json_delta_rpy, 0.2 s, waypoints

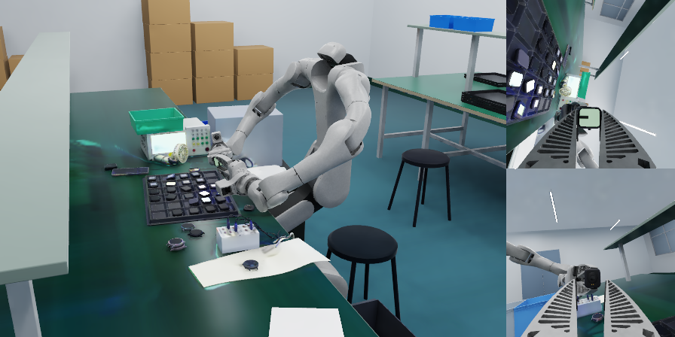R 453 -12 183, 28 93 24, 96 -24 -17, 50. L 476 63 191, 18 -98 6, 20 9 98, 39. Camera 953 1751 806, -32 -88 -34, -94 34 0

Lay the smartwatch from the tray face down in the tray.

{"right": {"position": {"x": 0.2, "y": 0.1, "z": 0.9}, "rotation": {"roll": 0.1, "pitch": -0.1, "yaw": 0.0}, "grip": 0.43}, "left": {"position": {"x": -0.5, "y": -0.3, "z": 0.5}, "rotation": {"roll": -0.2, "pitch": 0.1, "yaw": 0.1}, "grip": 0.22}}
